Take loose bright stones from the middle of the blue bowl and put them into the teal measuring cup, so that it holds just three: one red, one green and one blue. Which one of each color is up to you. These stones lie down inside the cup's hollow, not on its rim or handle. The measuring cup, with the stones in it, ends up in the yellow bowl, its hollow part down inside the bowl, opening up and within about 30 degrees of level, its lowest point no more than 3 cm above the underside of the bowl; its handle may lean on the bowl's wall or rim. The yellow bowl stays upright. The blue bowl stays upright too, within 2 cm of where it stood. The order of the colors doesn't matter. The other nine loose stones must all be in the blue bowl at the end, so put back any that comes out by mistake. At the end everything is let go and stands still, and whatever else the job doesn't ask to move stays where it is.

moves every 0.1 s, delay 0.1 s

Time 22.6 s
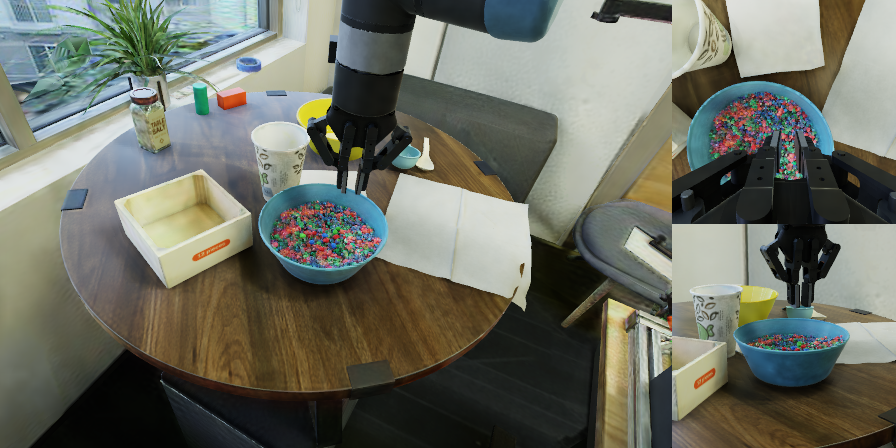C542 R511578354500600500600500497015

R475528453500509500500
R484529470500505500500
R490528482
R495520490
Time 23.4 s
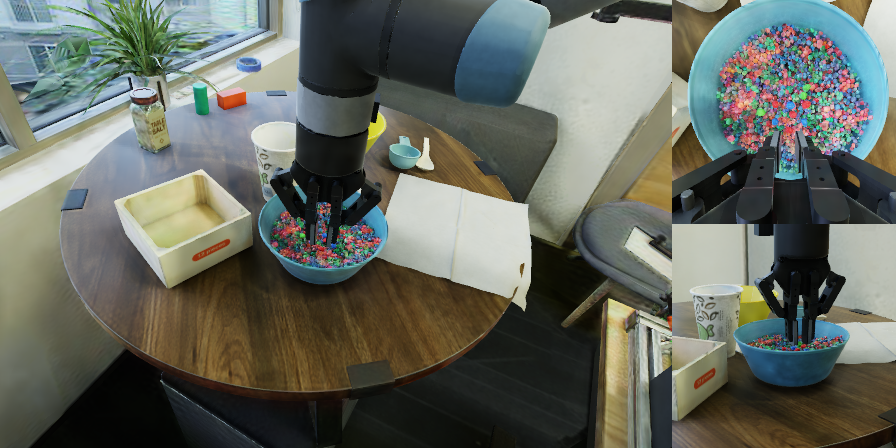C542 R503587340500600500599500487015

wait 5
R501504499
R501509498
R501511498
R501512499
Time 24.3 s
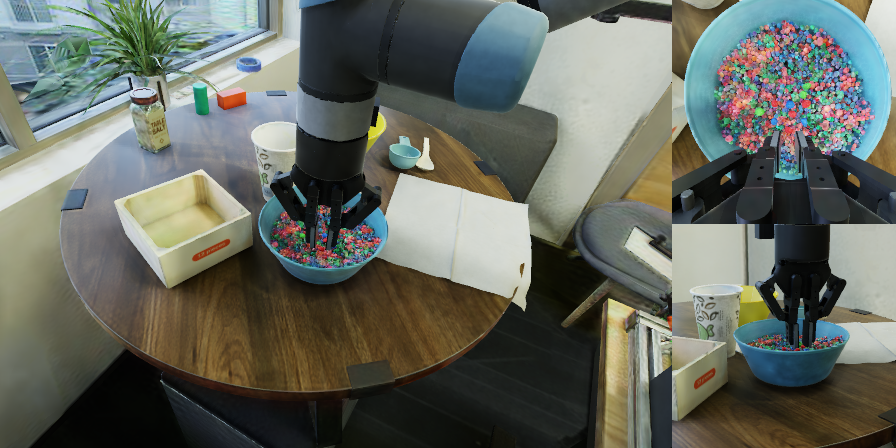C542 R503588339500600500599500488015

R501510499
R500508500
R500506500
R500503500
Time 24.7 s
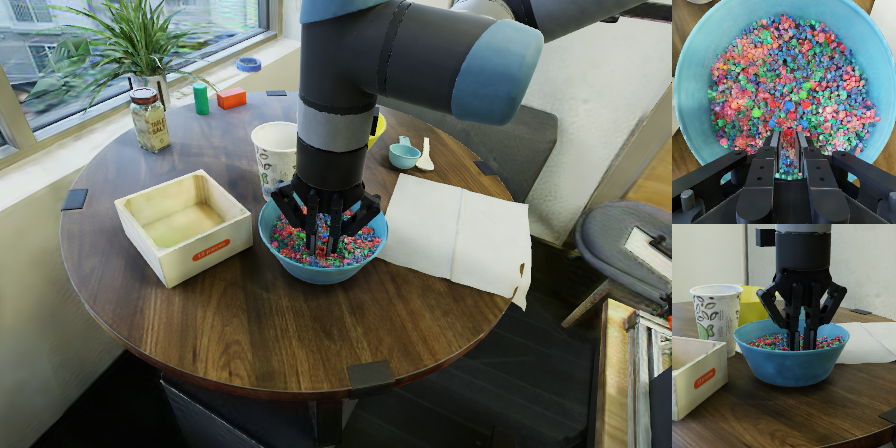C542 R504591339500600500599500488015

hold
hold
R500501501500500500485
R500500501500500500485
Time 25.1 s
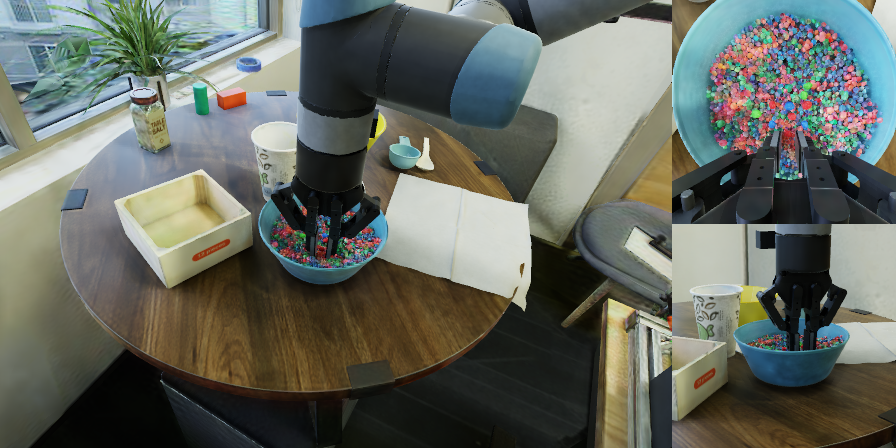C542 R504591339500600500599500488015

R500500501500500500485
hold
R500500501500500500493
R500500501500500500493
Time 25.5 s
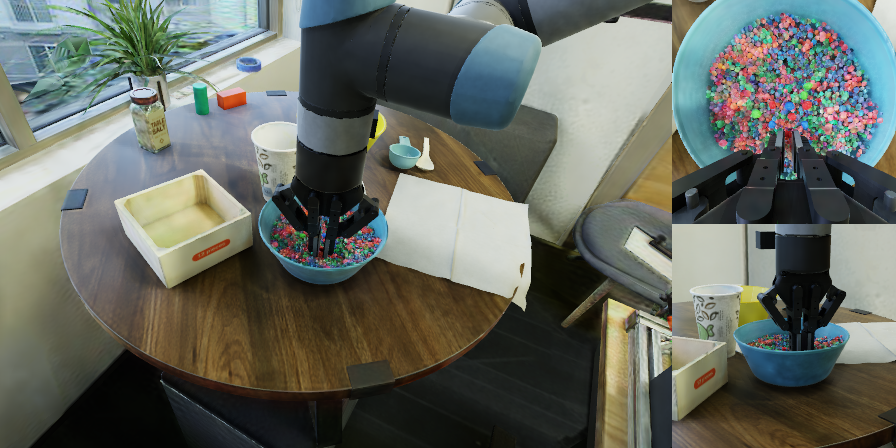C542 R504591339500600500599500488007

R500490501500499500493
R500479501500498500493
R503463507501496500493
R506449513501493501493
R516452532501491501493
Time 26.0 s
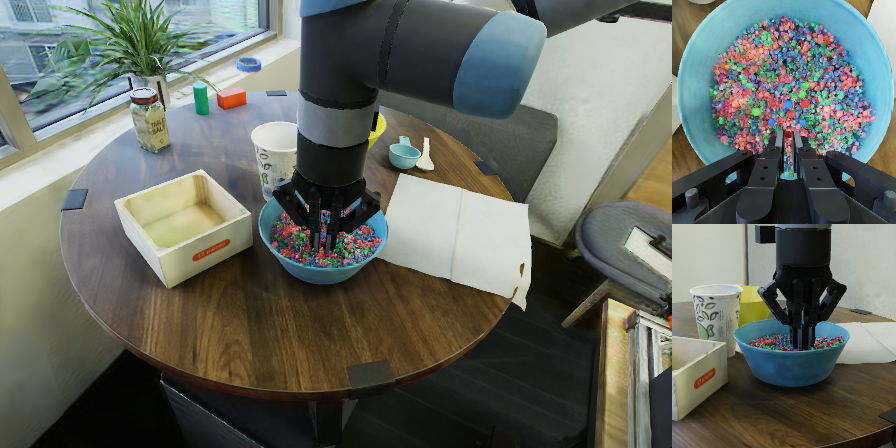C542 R504588339501600499599499489007

R525459549501489501493
R536473568500487501493
R543484582500486500493
R549493591500485500493
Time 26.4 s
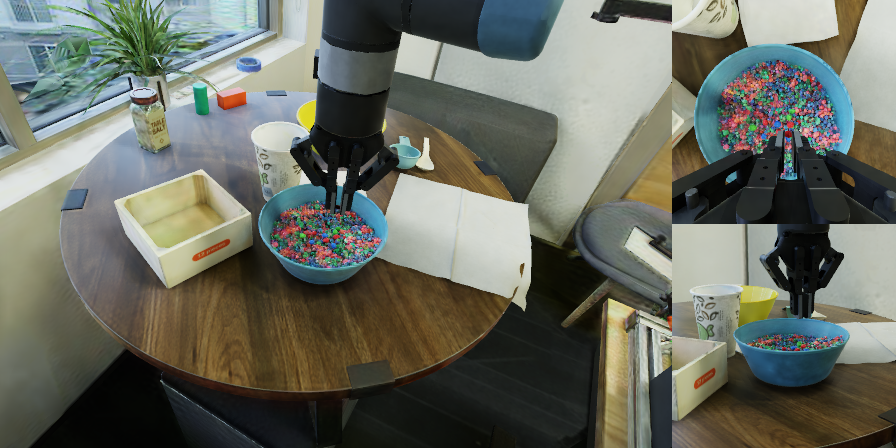C542 R509579350500600500600500498007

R552497595500484500493
R554500598500484500493
R555501599501484501493
R555501599501484501493
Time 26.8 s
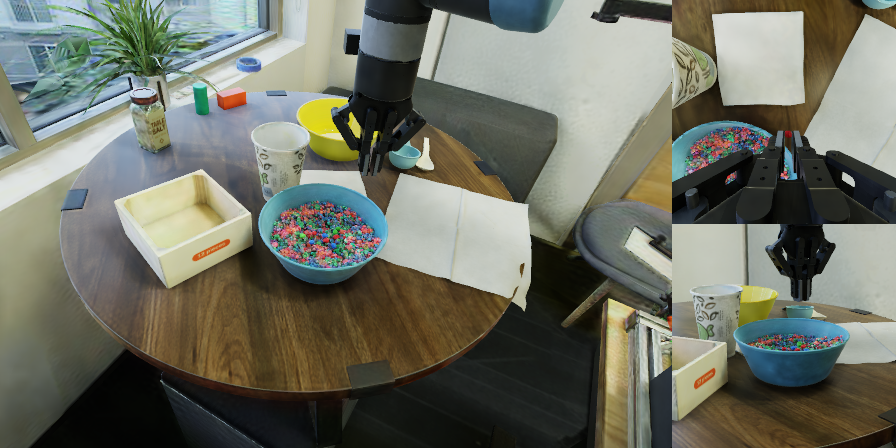C542 R521578372501600499599499511007

R555501599501484501493
R552504594501485500493
R549508589500485500493
R539518572500489500493
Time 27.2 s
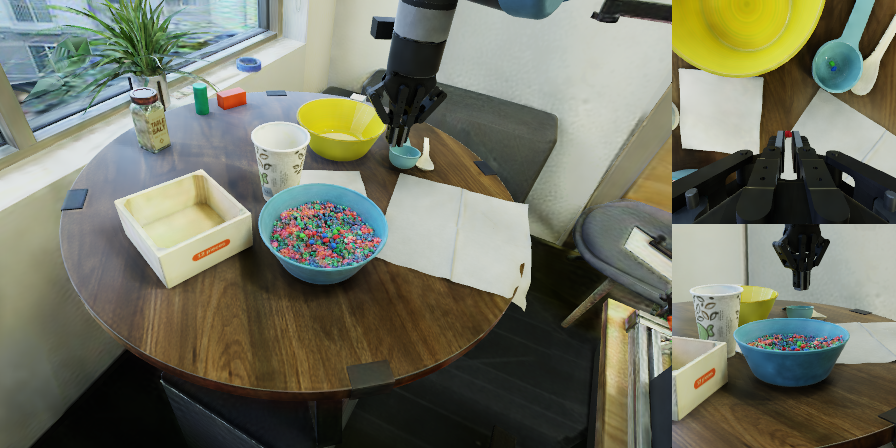C542 R534579395500600500597500525007

R531528556500492500493
R520530537500495500493
R512529523
R506521513
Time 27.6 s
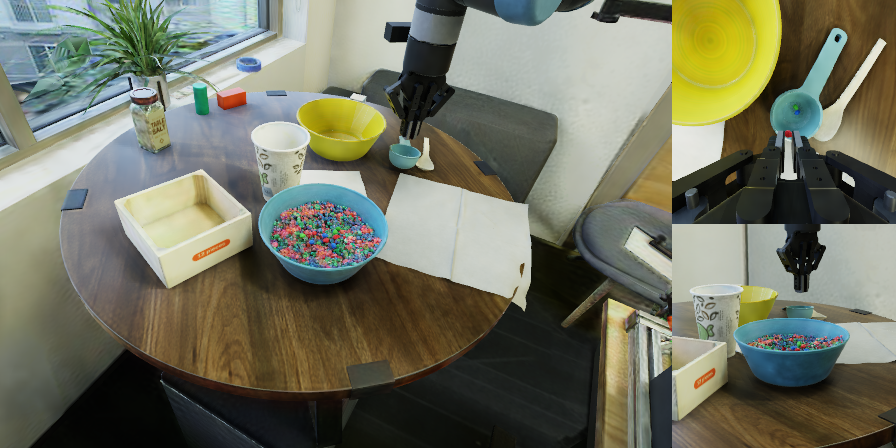C542 R542585410500600499595500532007

R503513506
R502507503
R501503501
R501502501
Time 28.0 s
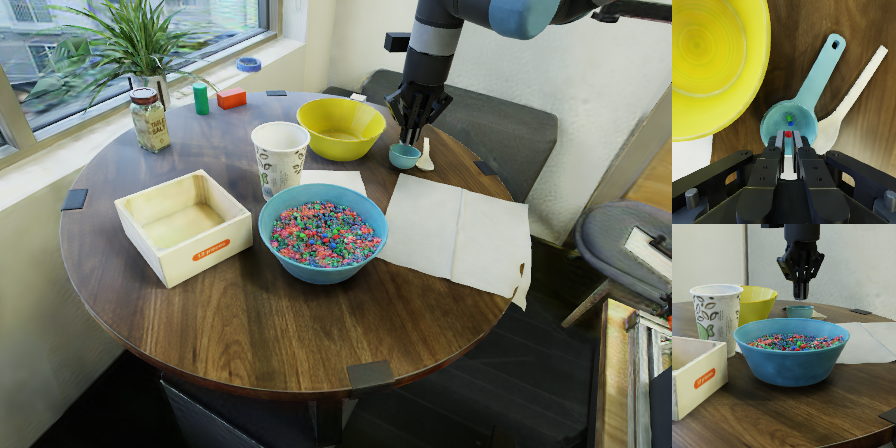C542 R543589412500600499594500533007

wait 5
R500508502
R501516504
R501521504
R501522503
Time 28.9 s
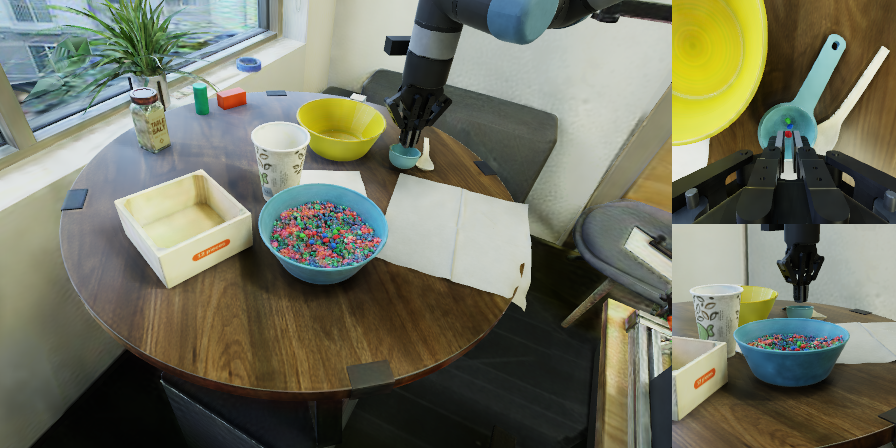C542 R543591413500600499594500533007

R500517502
R500511501
R500507500500500500514
R500504500500500500508
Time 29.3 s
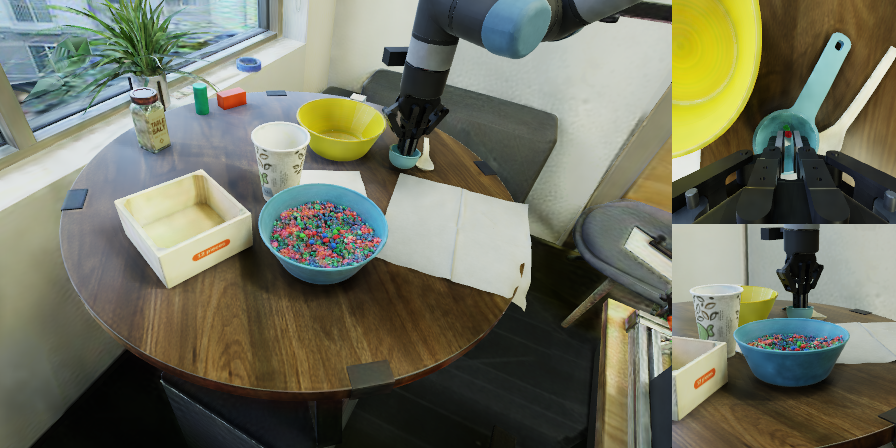C542 R543595413500600499594500533007

R500502500500500500508
R500501500500500500508
hold
hold
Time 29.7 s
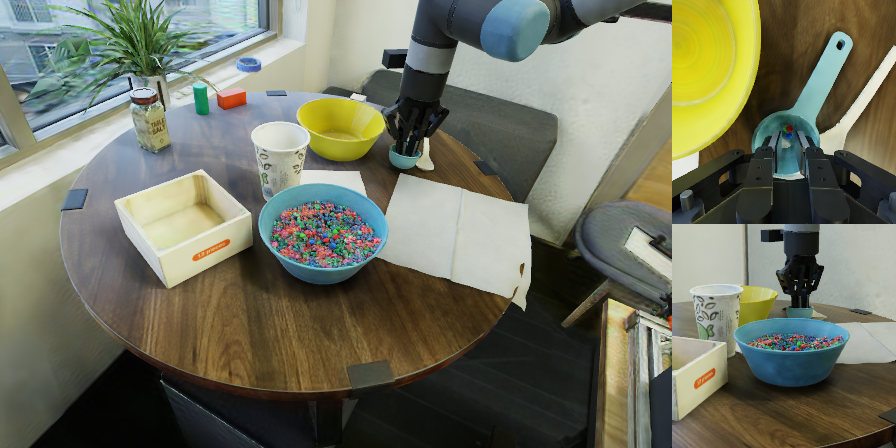C542 R543596413500600499594500533015

hold
hold
R500491500
R500483500
R500474504502510503515
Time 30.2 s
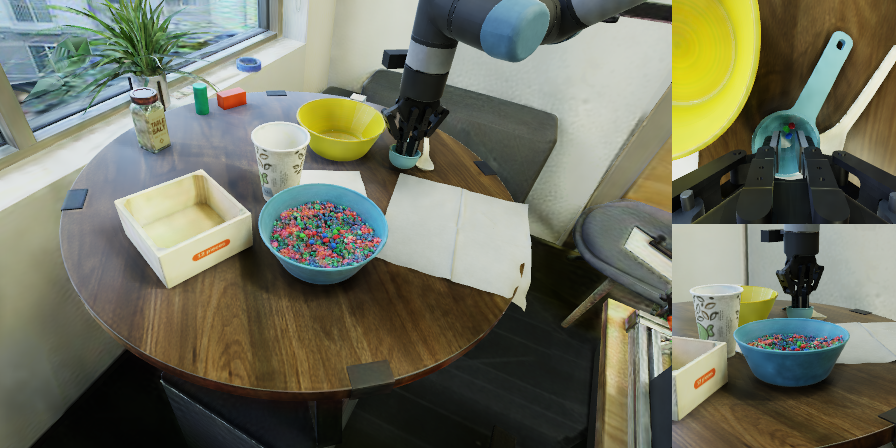C542 R543596413500600499594500533015

R500466508504519505515
R502470521506531509515
R504476532508541511515
R505487538508543512500
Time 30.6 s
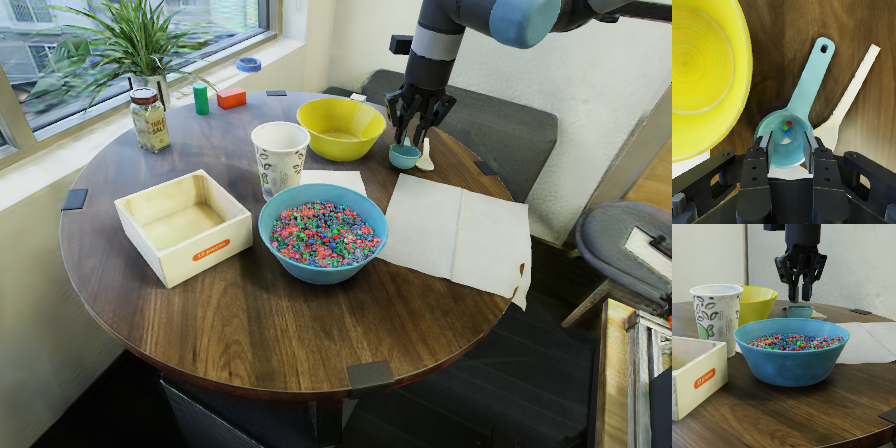C542 R544590415497600502598502520029

R505496541508542512500
R504503532506531509500
R503508523504521506500
R502508513502512503500
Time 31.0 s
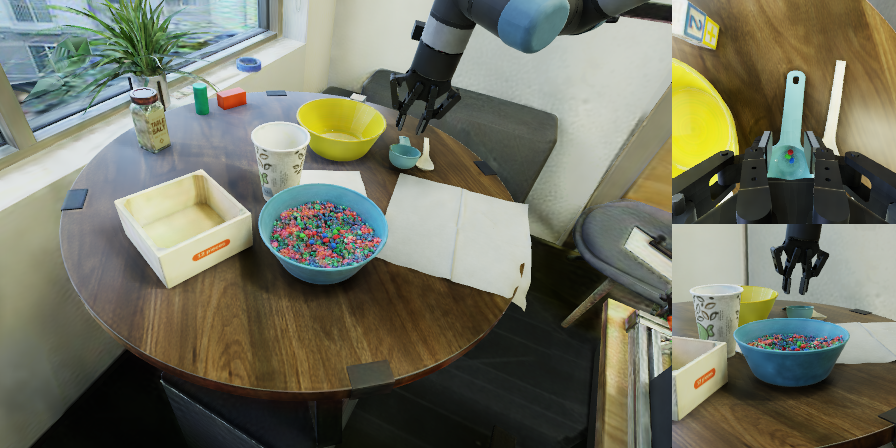C542 R545588424490599511599511487030

R501506507501506502500
R500504503
R500502501
hold
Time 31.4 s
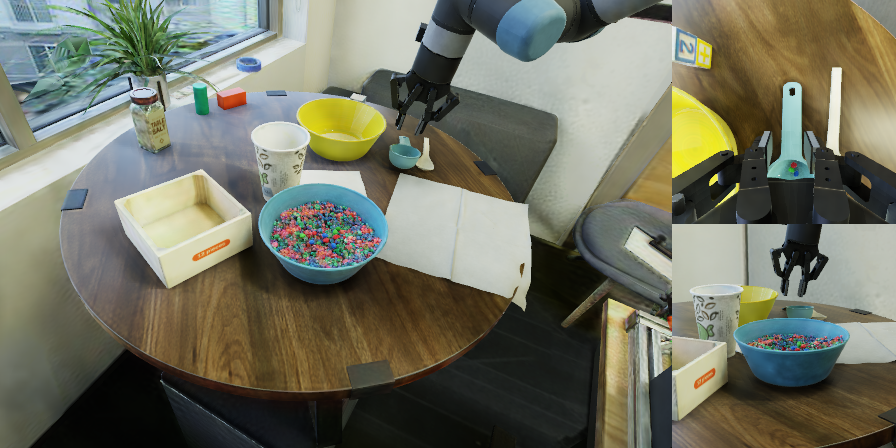C542 R545590426489599513597513480030

hold
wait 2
R499508500
R499517500
R499521500
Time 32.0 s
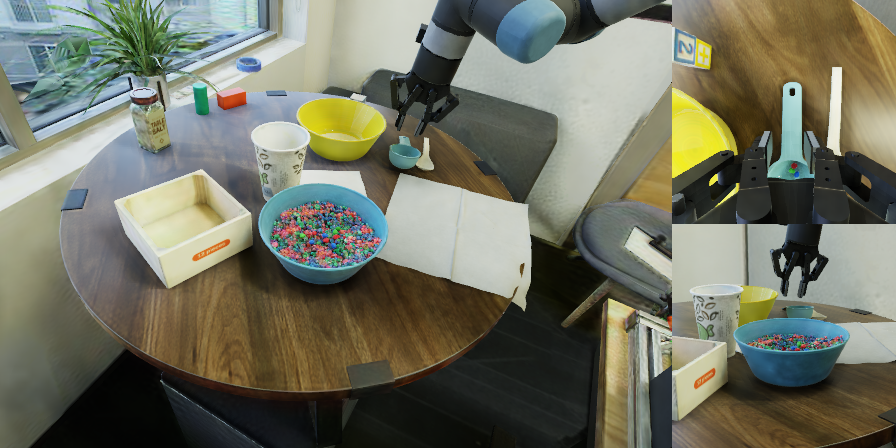C542 R545591426489599513597514480030

R500523500
R500521500
R500519500
R500513500
